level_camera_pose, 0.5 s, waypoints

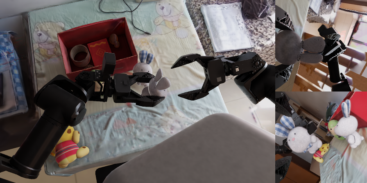R 116 661 251, -96 17 -23, 28 53 -80, 92. L 80 678 235, 97 25 6, 15 -34 -93, 70. Camera 868, 0 95 32, 100 0 0
R529665313404517477528553420092 L520670309597525506515466407070

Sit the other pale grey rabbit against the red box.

R514670307405522476532551420092 L520670309597525506515466407029
